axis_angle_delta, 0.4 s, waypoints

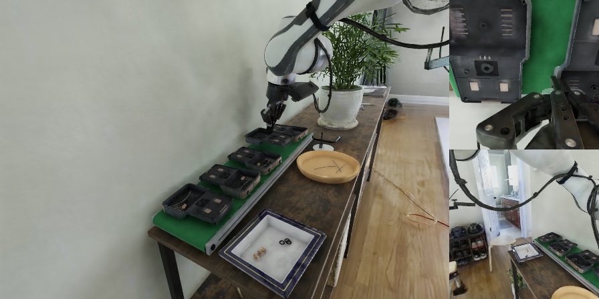R 731 -275 88, 22 -2 -98, 10 100 0, 3. Camera 380 463 390, 55 -73 -42, -82 -57 -7

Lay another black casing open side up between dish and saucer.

position: -10.7 10.4 2.3; rotation: 0.03 0.44 0.90 3.6; gripper: 0.0
